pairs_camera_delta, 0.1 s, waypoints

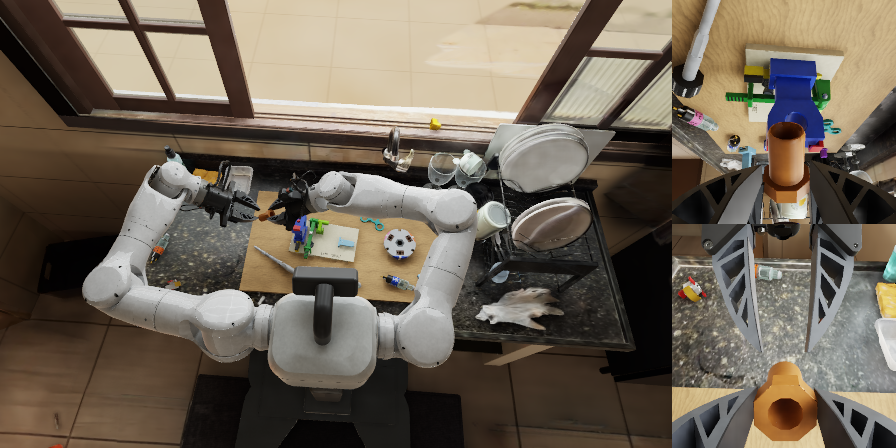R -195 -28 1168, -82 22 52, 6 -88 46, 32. L -246 -33 1162, 78 32 53, 5 -88 46, 37. Camera 1209, 1 -47 -88

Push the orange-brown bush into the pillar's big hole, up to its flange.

R: position x=+0 y=+1 z=+0 rotation rx=+0.0 ry=+0.1 rz=+0.2 grip=-32 | L: position x=-2 y=-2 z=-2 rotation rx=-0.2 ry=+0.0 rz=+0.0 grip=+1
